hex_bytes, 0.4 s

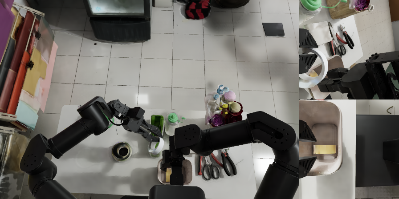R 74 1126 168, -1 99 -12, -100 -1 3, 31. L 22 1042 288, 74 60 -31, -42 4 -91, 12. Camera 1262, -1 91 41, 100 2 0

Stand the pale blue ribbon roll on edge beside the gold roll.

82783A6B6802803804B92800800800800800800FFF
